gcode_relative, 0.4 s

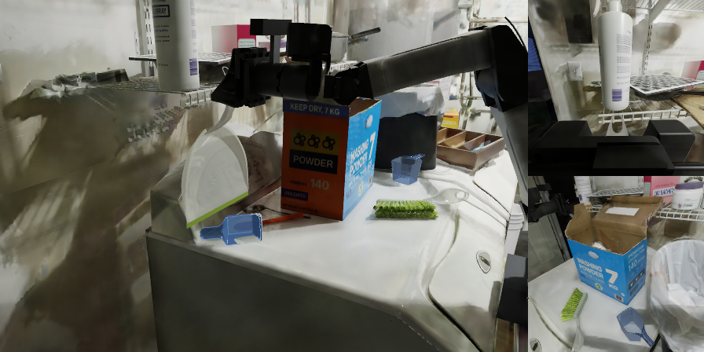R 583 208 294, 100 -2 5, -2 -100 2, 29. Camera 87 840 403, 51 -80 -32, -85 -53 0

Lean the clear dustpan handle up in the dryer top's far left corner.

G91 G1 X11.2 Y-0.4 Z-26.6 A0.0 B5.8 C0.1 S0.0
